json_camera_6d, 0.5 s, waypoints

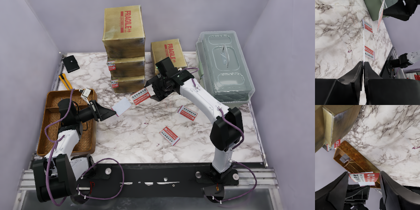R -34 -69 931, -41 4 91, 50 85 18, 52. L -214 30 914, 83 -40 38, 41 -2 -91, 0. Camera 982, 1 -46 -89
{"right": {"position": [-0.034, -0.069, 0.931], "rotation": [0.765, -0.531, 0.363, 0.500, 0.846, 0.184], "gripper": 0.052}, "left": {"position": [-0.214, 0.030, 0.914], "rotation": [-0.375, -0.915, -0.152, 0.409, -0.017, -0.912], "gripper": 0.000}}

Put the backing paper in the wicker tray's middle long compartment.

{"right": {"position": [-0.051, -0.132, 0.866], "rotation": [0.869, -0.441, 0.224, 0.314, 0.842, 0.439], "gripper": 0.046}, "left": {"position": [-0.258, 0.054, 0.895], "rotation": [-0.369, -0.918, -0.145, 0.587, -0.109, -0.802], "gripper": 0.000}}
